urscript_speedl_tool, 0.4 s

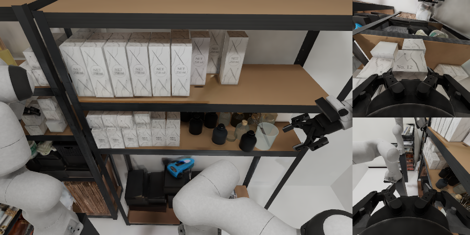R 425 548 502, -77 64 0, 1 1 100, 85. L -827 736 855, -4 84 53, -100 1 -9, 85. Camera 869, 0 66 75, 100 0 0

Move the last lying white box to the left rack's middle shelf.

speedl(in_tool([0.000, 0.000, 0.000, 0.00, 0.00, 0.00]), a=5) # right
rq_move(0) # right
speedl(in_tool([0.020, -0.036, -0.168, 0.14, -0.09, 0.52]), a=5) # left
rq_move(0) # left
